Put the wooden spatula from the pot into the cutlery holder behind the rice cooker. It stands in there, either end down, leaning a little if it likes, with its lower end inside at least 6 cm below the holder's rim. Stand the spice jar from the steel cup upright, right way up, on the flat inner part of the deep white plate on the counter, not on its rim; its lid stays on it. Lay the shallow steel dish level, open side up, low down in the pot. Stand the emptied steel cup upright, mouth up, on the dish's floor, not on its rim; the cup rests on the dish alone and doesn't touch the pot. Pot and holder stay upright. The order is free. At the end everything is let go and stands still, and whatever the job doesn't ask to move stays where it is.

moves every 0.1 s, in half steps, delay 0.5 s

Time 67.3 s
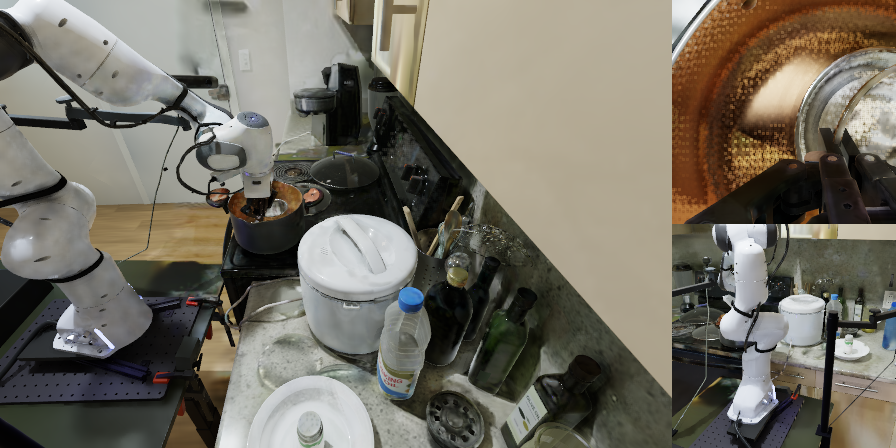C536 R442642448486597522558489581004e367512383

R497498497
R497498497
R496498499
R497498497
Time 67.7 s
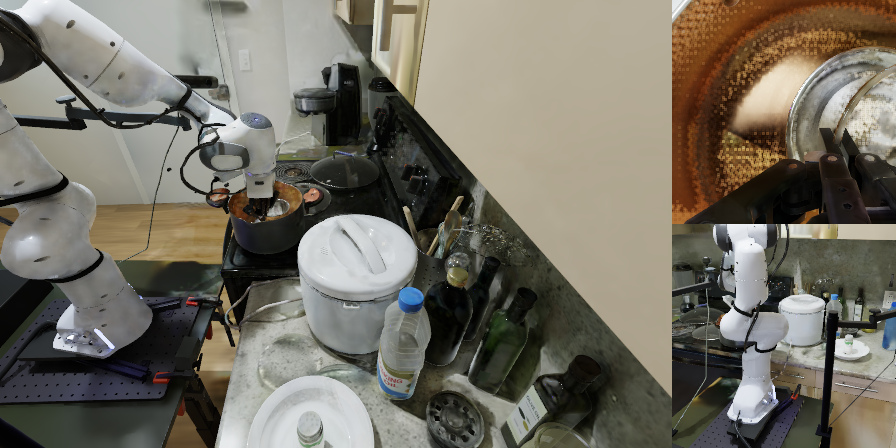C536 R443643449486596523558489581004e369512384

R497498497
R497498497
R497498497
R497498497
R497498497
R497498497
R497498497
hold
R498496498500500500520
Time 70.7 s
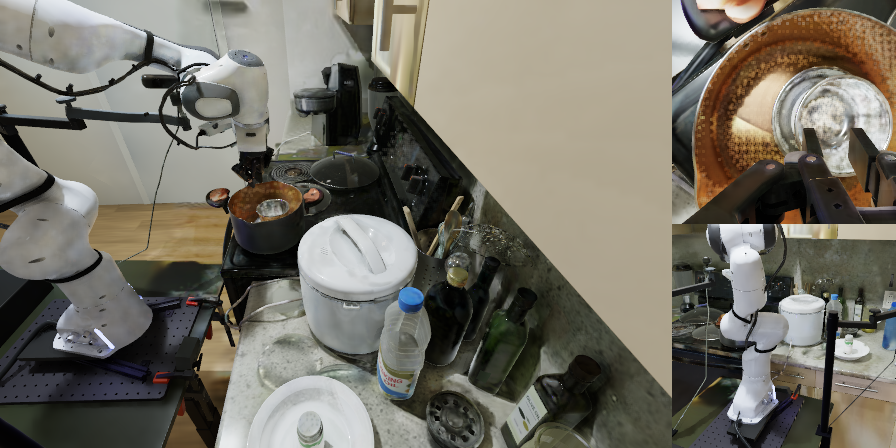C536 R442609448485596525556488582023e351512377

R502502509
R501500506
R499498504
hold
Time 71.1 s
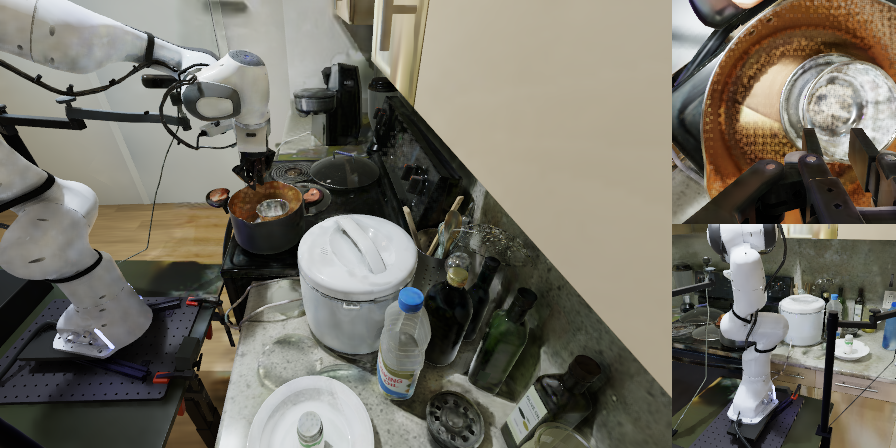C536 R444610446486596522558490581023e352511377

hold
hold
hold
hold
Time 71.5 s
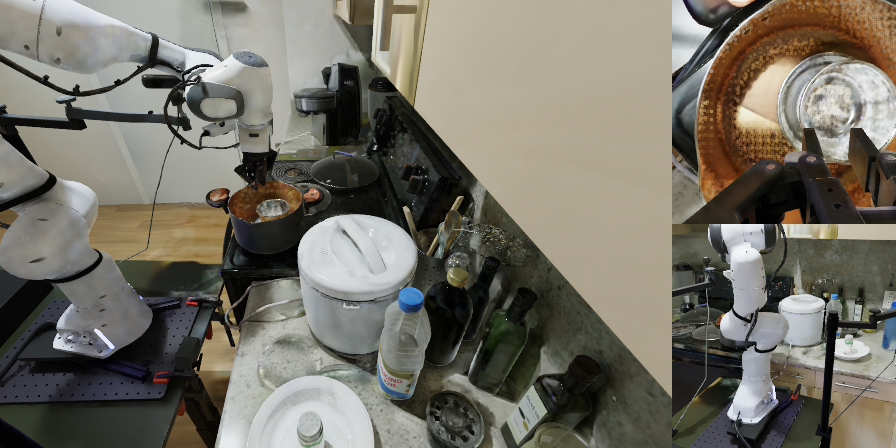C536 R444610447485596522558490581023e353511377

hold
hold
hold
hold
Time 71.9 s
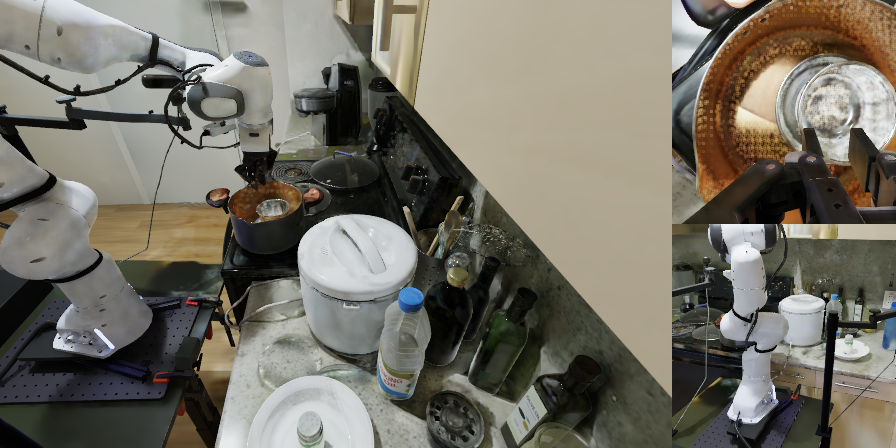C536 R444610447485596522558490581023e353511377

hold
hold
hold
hold
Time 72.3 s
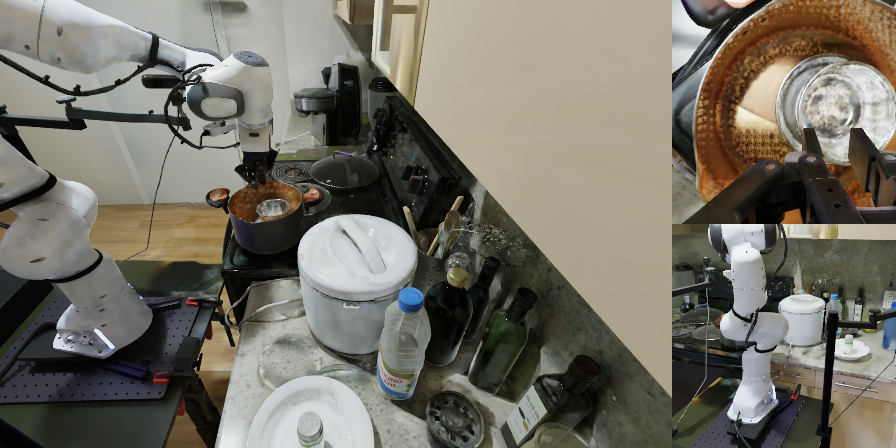C536 R444610447485596522558490581023e353511377

hold
hold
hold
hold
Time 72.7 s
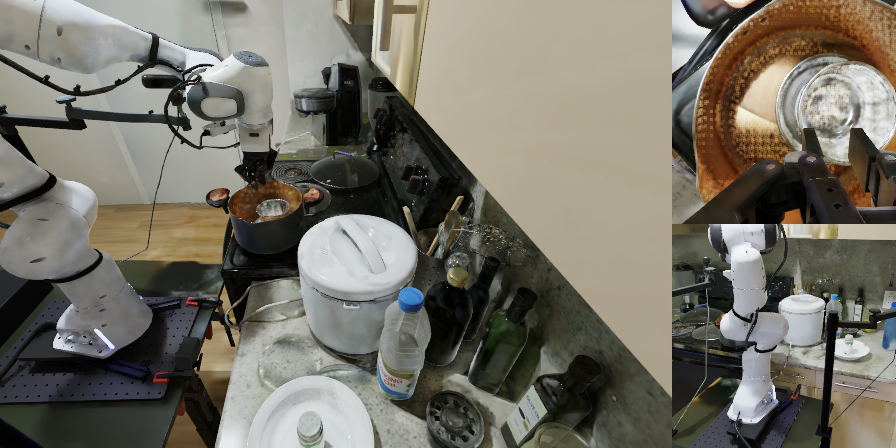C536 R444610447485596522558490581023e353511377

done
